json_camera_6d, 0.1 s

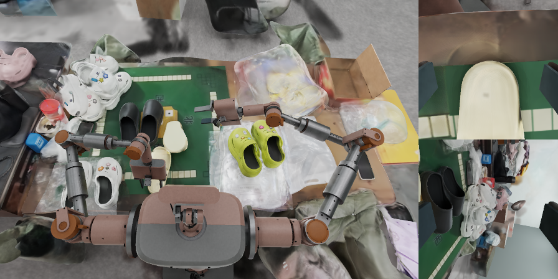R -34 -98 1019, -95 7 30, -29 -47 -83, 78. L -262 211 1134, -4 73 68, -100 -6 1, 77. Camera 1900, 2 -49 -87
{"right": {"position": [-0.034, -0.098, 1.019], "rotation": [-0.087, 0.879, -0.469, -0.294, -0.472, -0.831], "gripper": 0.078}, "left": {"position": [-0.262, 0.211, 1.134], "rotation": [-0.047, 0.677, -0.735, -0.998, -0.058, 0.011], "gripper": 0.077}}

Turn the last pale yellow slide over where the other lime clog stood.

{"right": {"position": [-0.034, -0.098, 1.019], "rotation": [-0.087, 0.879, -0.468, -0.293, -0.472, -0.831], "gripper": 0.078}, "left": {"position": [-0.266, 0.251, 1.166], "rotation": [-0.047, 0.674, -0.737, -0.998, -0.058, 0.011], "gripper": 0.078}}
